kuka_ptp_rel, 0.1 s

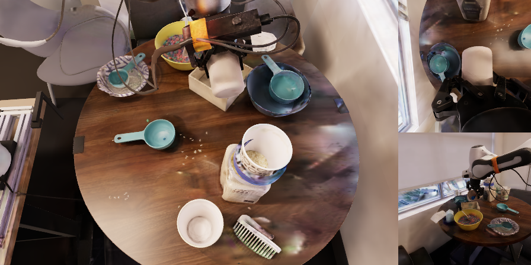R joints 33 34 -32 -74 5 118 -84, 766 88 125, 25 -18 -95, -97 -4 -25, 79. Camera 669 -330 619, 4 45 -89, 100 -6 1

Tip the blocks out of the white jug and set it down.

PTP_REL {A1 2.22, A2 1.24, A3 -1.27, A4 0.11, A5 -3.49, A6 -0.10, A7 2.23}
GRIP(39.0)
